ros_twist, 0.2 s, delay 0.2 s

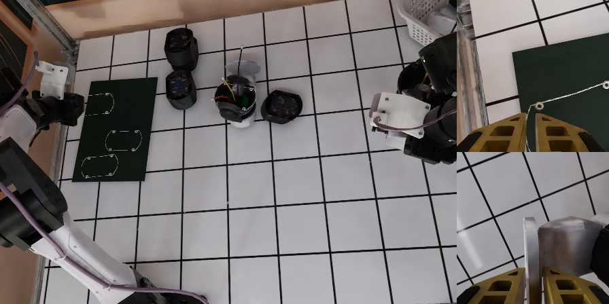R 290 -162 182, 19 22 -96, 96 -26 13, 12. L 441 546 71, 64 -4 -77, -16 -98 -8, 4. Camera -10 -20 877, 36 22 -91, 8 -98 -20

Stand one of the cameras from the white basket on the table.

right_twist: {linear: {x: -0.037, y: 0.085, z: -0.012}, angular: {x: -0.01, y: 0.01, z: 0.10}}
right_gripper: {position: 0.000}
left_twist: {linear: {x: 0.000, y: 0.000, z: 0.000}, angular: {x: 0.00, y: 0.00, z: 0.00}}
left_gripper: {position: 0.000}
